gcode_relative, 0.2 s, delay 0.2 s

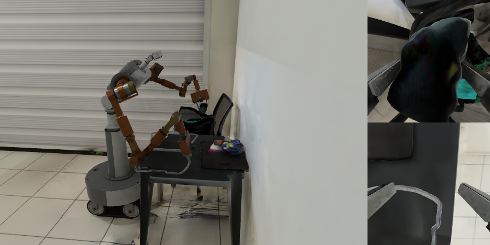R 430 -462 99, 27 0 -96, 0 -100 -1, 84. L 483 342 187, 31 -18 -93, -95 -7 -30, 75. Camera 531 -1775 809, -10 93 -34, 99 11 0

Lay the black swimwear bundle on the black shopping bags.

T2 G91 G1 X39.6 Y-64.7 Z-10.1 A-5.6 B-0.3 C2.8 S67.7
